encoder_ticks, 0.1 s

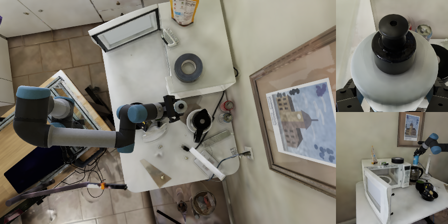R joints -197 -80 99 -152 -78 -12, 710 -26 401, 70 0 -71, 0 -100 0, 58. Camera 629 -106 1525, 1 6 -100, 97 -22 0
-198,1142,3169,317,1164,1906,58

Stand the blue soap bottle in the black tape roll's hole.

-172,1125,3067,427,1146,1925,18
